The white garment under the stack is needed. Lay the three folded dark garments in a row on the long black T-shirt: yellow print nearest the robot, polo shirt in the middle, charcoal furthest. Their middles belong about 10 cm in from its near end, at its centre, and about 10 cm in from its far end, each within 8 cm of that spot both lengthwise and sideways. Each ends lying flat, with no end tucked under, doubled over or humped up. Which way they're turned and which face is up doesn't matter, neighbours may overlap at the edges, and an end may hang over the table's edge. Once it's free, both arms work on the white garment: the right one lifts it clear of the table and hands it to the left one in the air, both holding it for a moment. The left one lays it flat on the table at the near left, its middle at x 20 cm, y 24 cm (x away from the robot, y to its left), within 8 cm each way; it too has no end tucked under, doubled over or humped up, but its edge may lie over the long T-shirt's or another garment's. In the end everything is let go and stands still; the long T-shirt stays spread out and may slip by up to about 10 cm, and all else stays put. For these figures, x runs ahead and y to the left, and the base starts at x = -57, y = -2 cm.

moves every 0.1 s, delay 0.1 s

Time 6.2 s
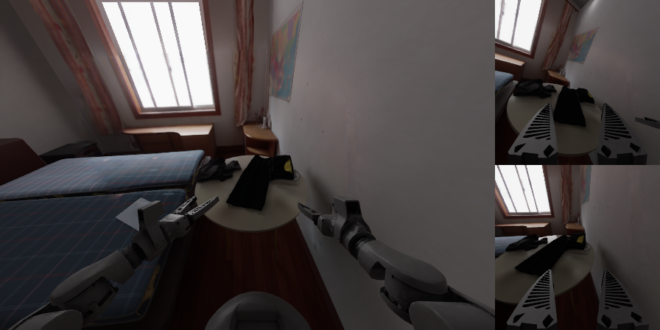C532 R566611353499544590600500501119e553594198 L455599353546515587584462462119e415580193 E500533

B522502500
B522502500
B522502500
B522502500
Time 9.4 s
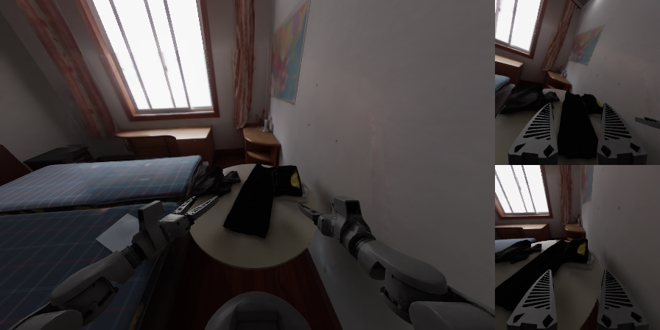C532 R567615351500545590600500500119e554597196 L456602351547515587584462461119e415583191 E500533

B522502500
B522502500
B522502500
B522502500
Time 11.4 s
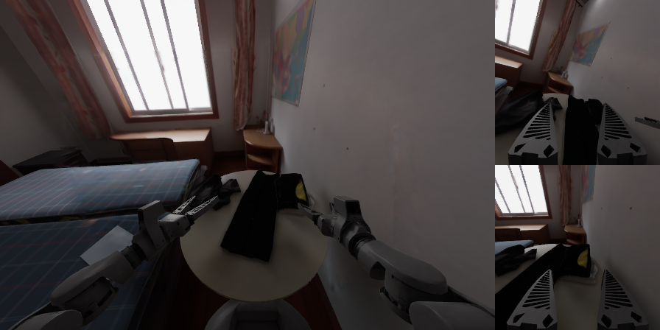C533 R564613351499545590600500501119e551596196 L453601350546515588584462462119e413582190 E500533

B523502500
B523502500
B523502500
B522502500
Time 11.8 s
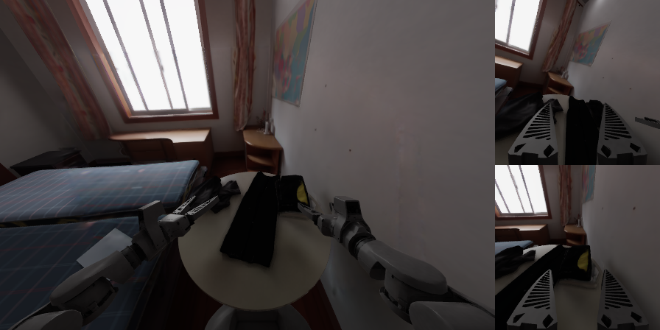C533 R568615353499545590600500501119e555597198 L457602353546515587584462461119e416583193 E500533

B522502500
B522502500
B522502500
B522502500
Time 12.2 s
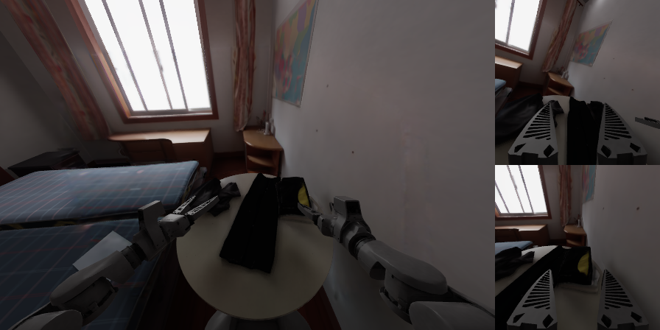C532 R569614353499545590600500501119e556596198 L458601353546515587584462462119e417582192 E500533

B522502500
B522502500
B522502500
B517501500
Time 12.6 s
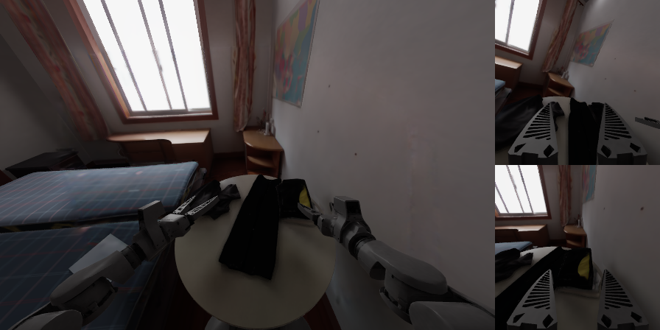C532 R567614348500545590600500500119e553596193 L457601348547515587584462461119e414582189 E500533

B512501500
B507501500
hold
hold
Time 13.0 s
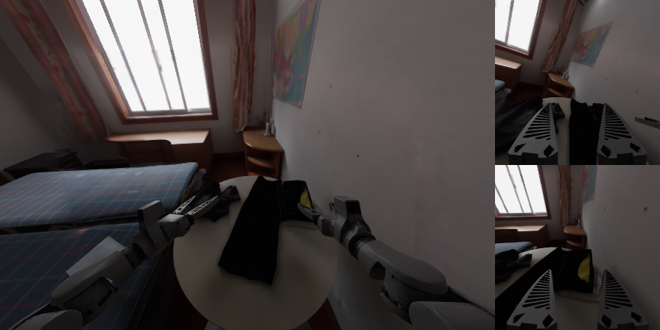C533 R567615352498545590600500502119e555598197 L456603351545515588585462462119e417584190 E500533

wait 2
R500503504500501500500e498501502
R501511514500502501500e496506512
R500522528500503501500e494513525
R497527541500504501500e491518537
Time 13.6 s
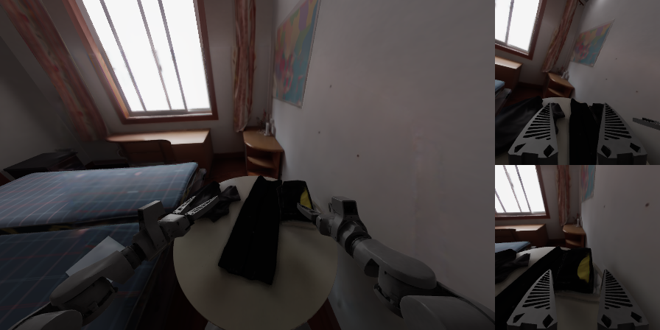C533 R567619355500545589600500500119e554599201 L456603350545515588585462462119e417584190 E500533

R492529552500504500500e490520548
R486527560500504499500e489519556
R479522565500503498500e488516560
R475514565501501497500e488512561
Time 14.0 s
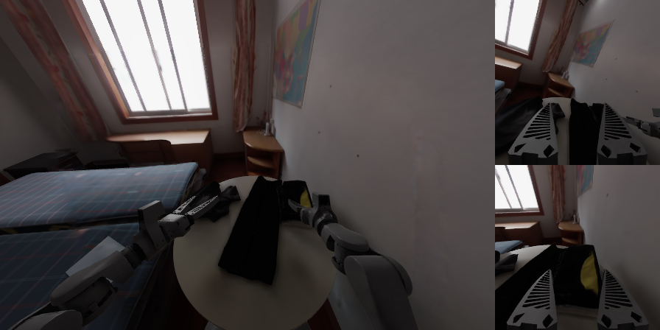C533 R563633374505547588600500494119e550606218 L456603350545515588585462462119e417584190 E500533

R474505562501500496500e489507557
R476499554501500495500e491503550
R480495542502500496500e493500539
R488495527502500497500e496499523
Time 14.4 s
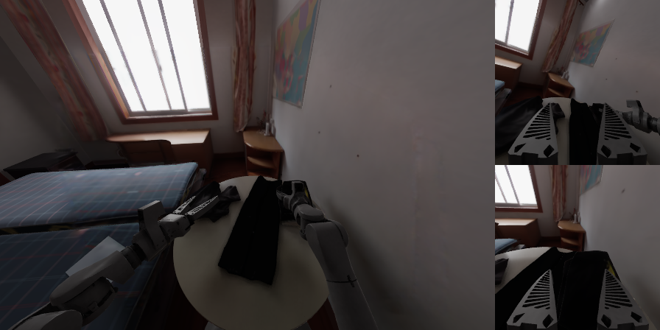C533 R553637395508547588600494494119e546609237 L456603350545514588585462462119e417584190 E500533

R495495513e498499511
R498496505
R499498502
R499498502
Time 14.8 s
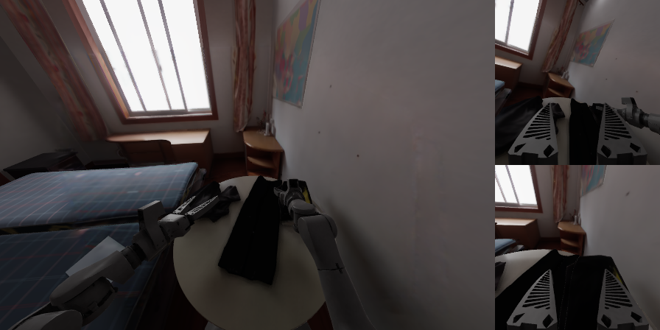C533 R551636400509546588600492494119e545609242 L456603350545514588585462462119e417584190 E500533

R499498502
R499498501
hold
hold
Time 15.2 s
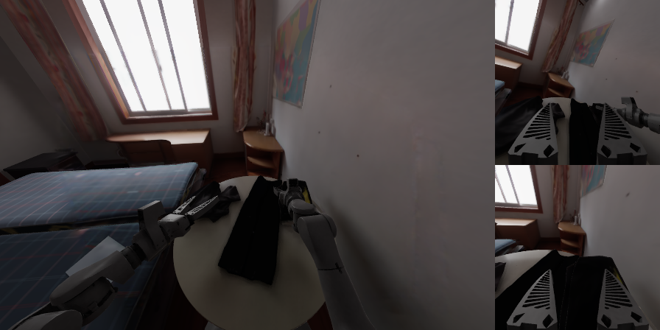C533 R551636400509546588600492494119e545609242 L456603350545514588585462462119e417584190 E500533

hold
R499502498500500500460
R499505496500499500460
R498507495499499500460
R498507495499499500486
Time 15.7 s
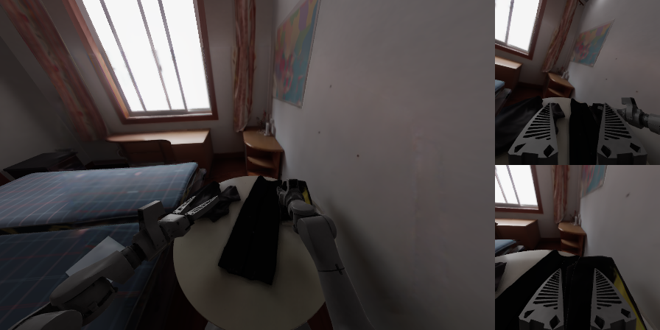C533 R550636400509545589600492494070e545609241 L456603350545514588585462462119e417584190 E500533

R498507495500499500493
R498507495
R498507495
R498506495
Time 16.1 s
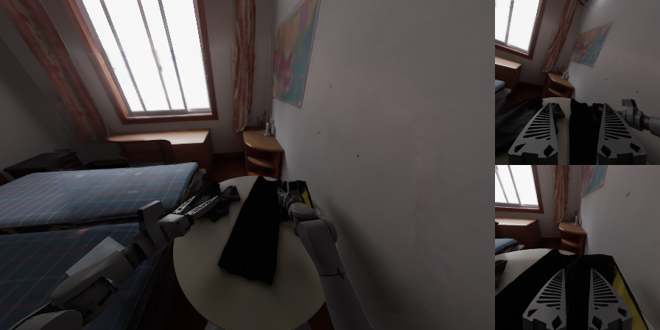C533 R550638399508545589600492495059e546609240 L456603350545514588585462462119e417584190 E500533

R498505496
R498505497
R499505498
R499506498e506501500
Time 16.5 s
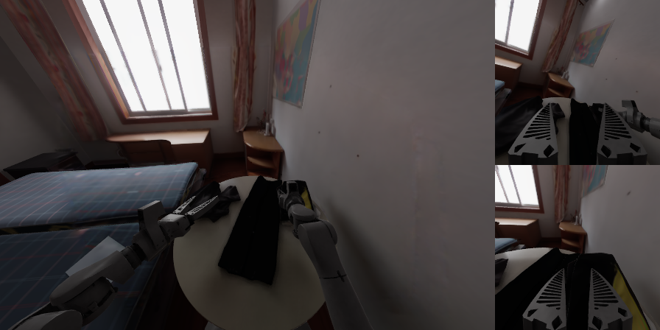C533 R550639398508545589600492495059e546609238 L456603350545514588585462462119e417584190 E500533

R499506499e506502500
R499505499
R499504500
R498504499
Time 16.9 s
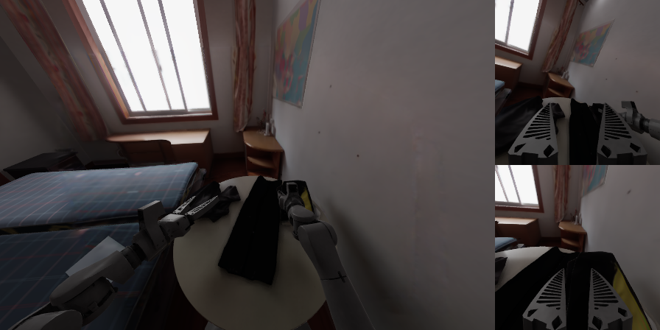C533 R550640397508545589599491495059e548609238 L456603350545514588585462462119e417584190 E500533

R498505499
R499505499
R499506499
R499506498
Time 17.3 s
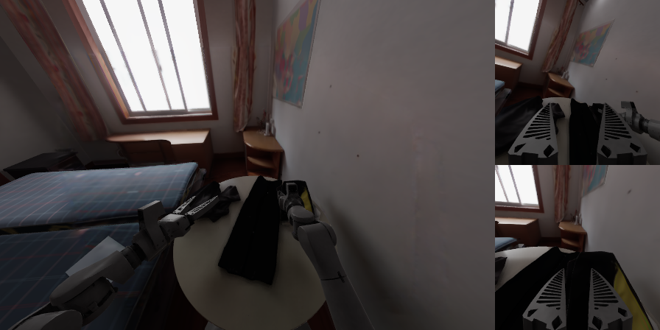C533 R550641398508545589599491495059e548609238 L456603350545514588585462462119e417584190 E500533

R499506498
R499506498
R499505498
R499505498
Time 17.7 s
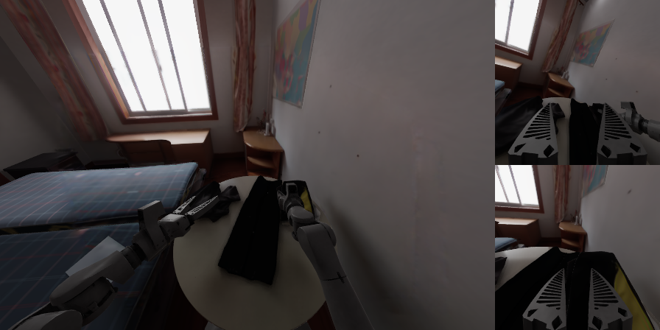C533 R550641398508544589600491495059e548609238 L456603350545514588585462462119e417584190 E500533

R499505498
R499505498
R499505498
R500504498
R500504498
R500503498
R500503498
R500503499
R500503499
R500503499
R500503499
R500503499
R500503499
R500503499
R500503499499500500460
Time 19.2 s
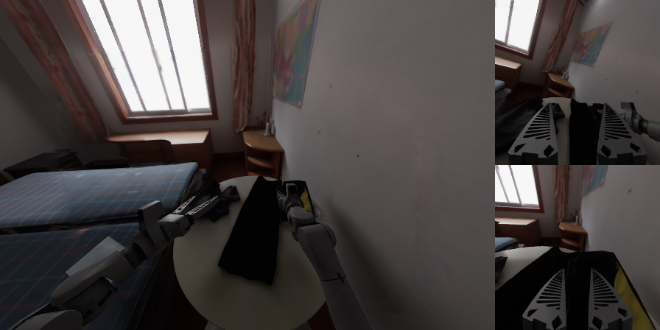C533 R550642398508545589600492495059e548609238 L456603350545514588585462462119e417584190 E500533

R500503499499500500460
R499503499499499501460
R501502499499500500484
R502502499499500500491
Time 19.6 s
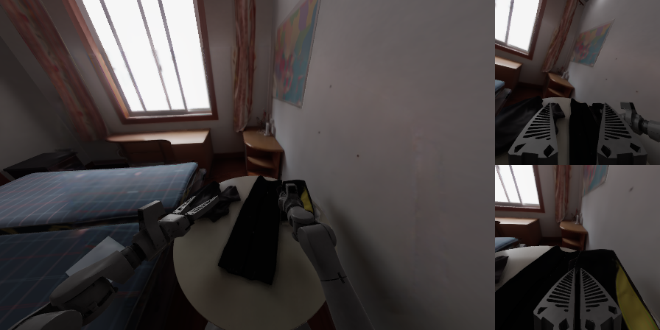C533 R549642397507545589600492496009e548609238 L456603350545514588585462462119e417584190 E500533

R502502499500500500492
R501502499500500500492
R501502499
R502496500
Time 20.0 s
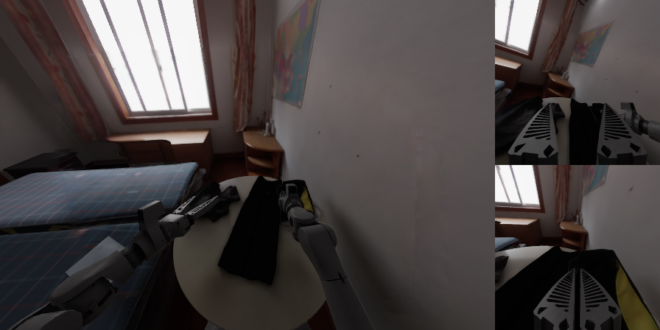C533 R549642397507545589600493496009e548609238 L456603350545514588585462462119e417584190 E500533

R502490500
R501485500
R501487502
R500492502
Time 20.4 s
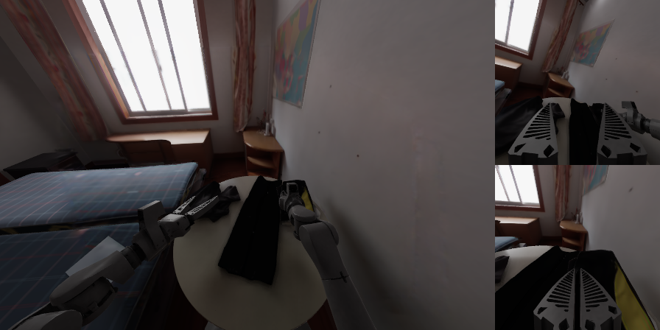C533 R550640397507546588600492496009e548609238 L456603350545514588585462462119e417584190 E500533

R500495502
R500495502
R500495502
R500495502
R500496501
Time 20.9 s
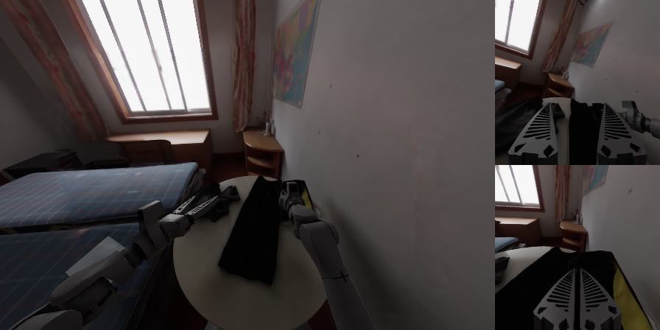C533 R550639397507546588600492496009e548609238 L456603350545514588585462462119e417584190 E500533

R500497501
hold
hold
hold
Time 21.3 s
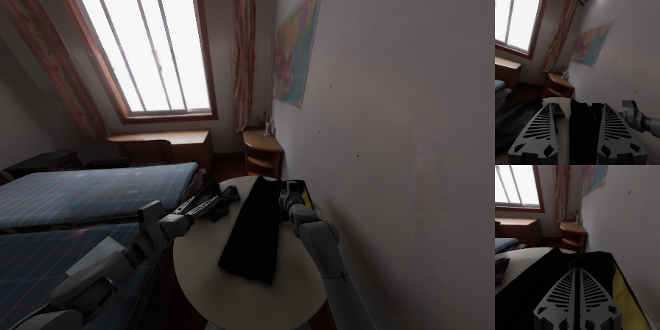C533 R550639397507546589600493496009e548609238 L456603350545514588585462462119e417584190 E500533

hold
R501499497e502500497
R503496490501496501492e511502487
R503491478503490503492e522502472
R502483466505485503492e532501459
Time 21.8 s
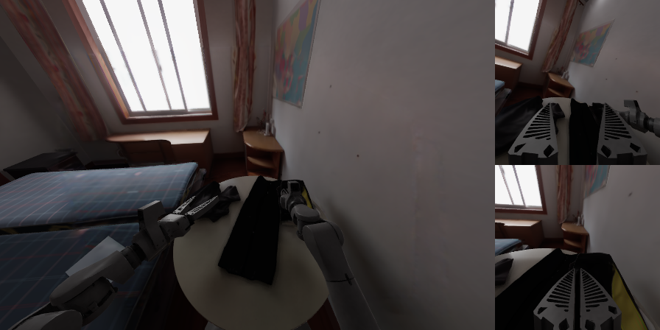C533 R550636395503544590600494500009e551609235 L456603350545514588585462462119e417584190 E500533

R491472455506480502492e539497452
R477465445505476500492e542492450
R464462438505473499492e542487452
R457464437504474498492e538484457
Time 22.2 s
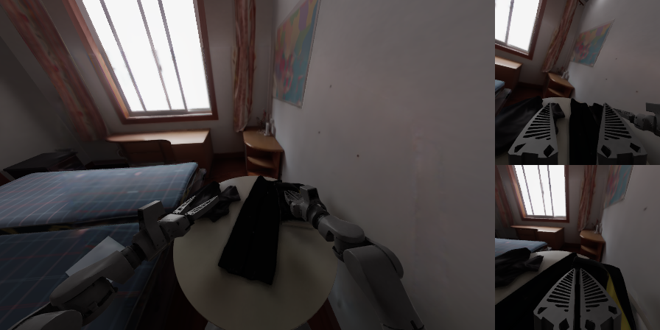C533 R544623377475537590596495529009e565608219 L456603350545514588585462462119e417584190 E500533

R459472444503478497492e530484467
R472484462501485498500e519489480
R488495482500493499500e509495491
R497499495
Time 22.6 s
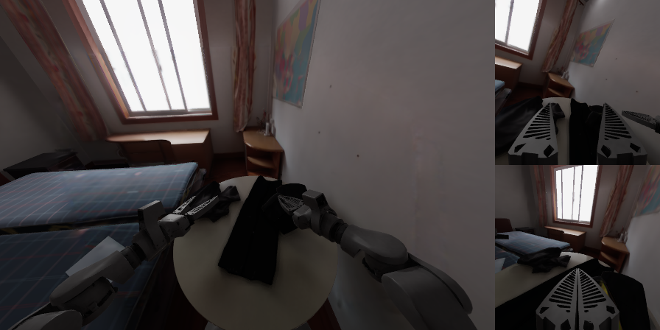C533 R531613359454535582585491552000e575603208 L456603350545514588585462462119e417584190 E500533

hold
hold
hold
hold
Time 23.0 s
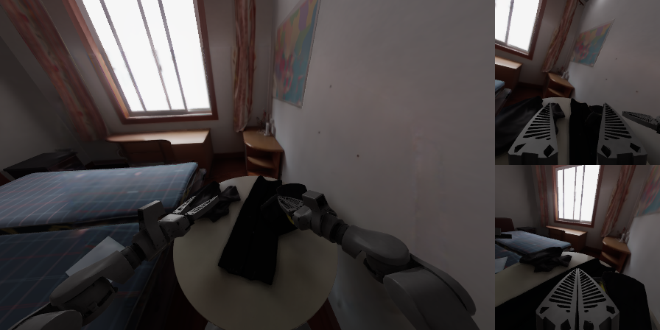C533 R531613359453535581584491553000e576603207 L456603350545514588585462462119e417584190 E500533

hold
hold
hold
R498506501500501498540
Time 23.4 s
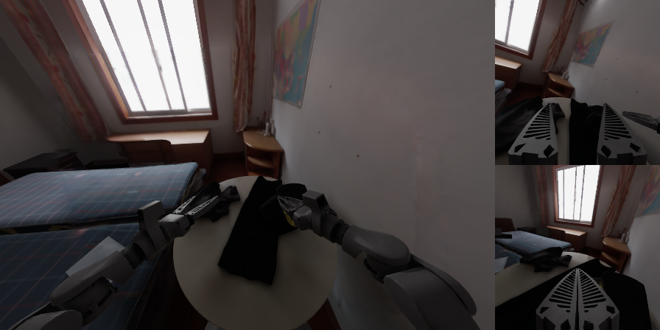C533 R531613359453535581584491553000e576603207 L456603350545514588585462462119e417584190 E500533

R497511503499502496540
R497515505499502494540
R498516506499502493537
R498516506499501494528
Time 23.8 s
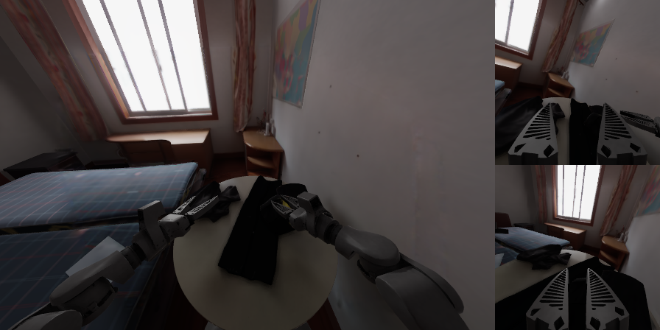C533 R529617360456537582585487551051e576603208 L456603350545514588585462462119e417584190 E500533

R498516506499501494513
R498516506499502493500
R498516505499502493500
R499515506499502493500
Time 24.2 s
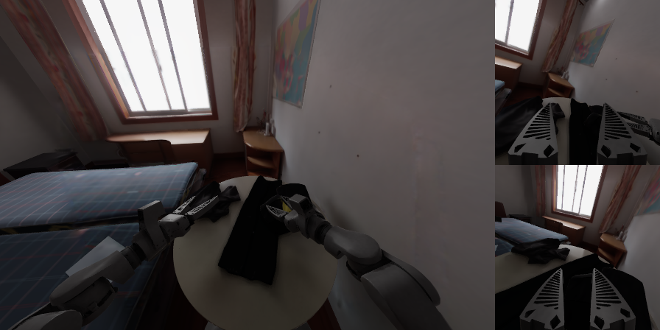C533 R527622361461542582584481550071e578604211 L456603350545514588585462462119e417584190 E500533

R499516506500502494500
R499515506500502494500
R498514505499502494500
R499513506499502494500
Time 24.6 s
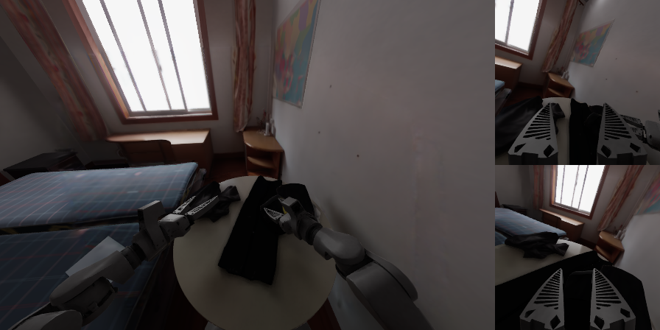C533 R526628363466545582583474549071e578605213 L456603350545514588585462462119e417584190 E500533

R500512506500501494500
R501511505500501495500
R501510504499501495500
R501508503499501496500
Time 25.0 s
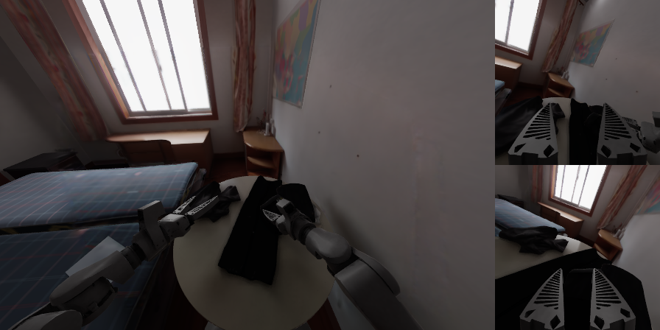C533 R524632364469547583582469548071e578606216 L456603350545514588585462462119e417584190 E500533

R501507504500502497500
R501508504500502497500
R500508503500501497500
R501507503500501496500
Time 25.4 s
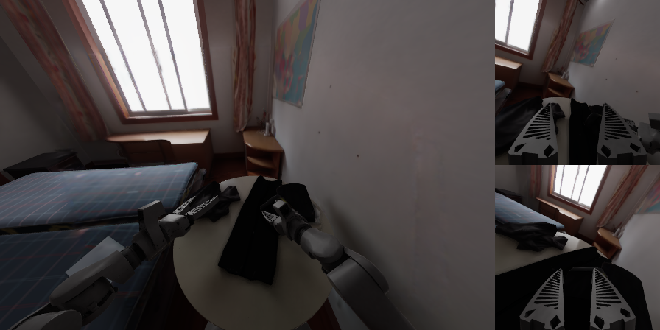C533 R524635365472549583582466547071e577607218 L456603350545514588585462462119e417584190 E500533

R501506503500501497500
R501506503500501497500
R501505502
R501505502499501498500
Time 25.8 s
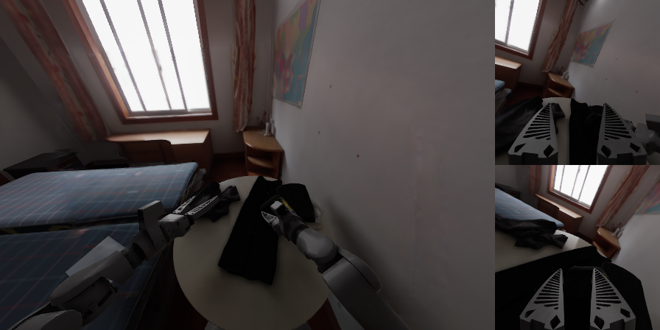C533 R523637366474549583581464547071e577607219 L456603350545514588585462462119e417584190 E500533

R502505502
R502504503500501498500
R501504502
R501503502500501498500
